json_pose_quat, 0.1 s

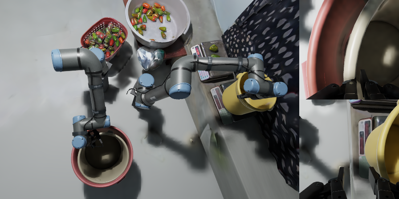R 117 -820 917, 16 8 -98, 66 -75 5, 39. L -538 -38 532, 17 -6 -98, -52 -85 -4, 9. Camera -548 -241 2000, 31 -3 -95, 41 -90 17
{"right": {"position": [0.117, -0.820, 0.917], "rotation": [0.006, -0.930, -0.357, -0.091], "gripper": 0.039}, "left": {"position": [-0.538, -0.038, 0.532], "rotation": [0.003, 0.958, -0.272, 0.092], "gripper": 0.009}}

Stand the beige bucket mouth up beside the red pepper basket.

{"right": {"gripper": 0.040}, "left": {"position": [-0.534, -0.045, 0.615], "rotation": [-0.003, 0.952, -0.293, 0.092], "gripper": 0.000}}
